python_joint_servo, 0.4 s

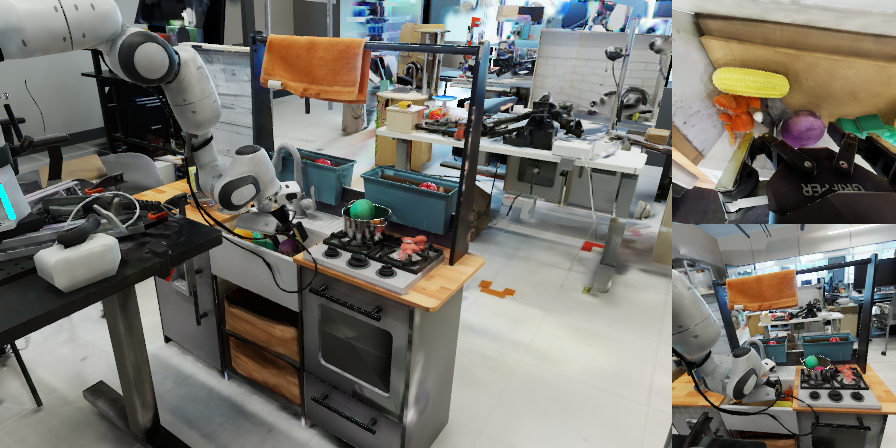R joints -14 83 1 -79 1 183 -24, 667 -160 87, 33 -7 -94, -12 99 -11, 89. Camera -306 -1114 764, 71 57 -40, 63 -78 0
arm.servo_j([-0.251, 1.457, 0.018, -1.383, 0.024, 3.200, -0.413])
arm.gripper.move(0.089)

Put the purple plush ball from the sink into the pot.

arm.servo_j([-0.249, 1.472, 0.016, -1.352, 0.023, 3.166, -0.412])
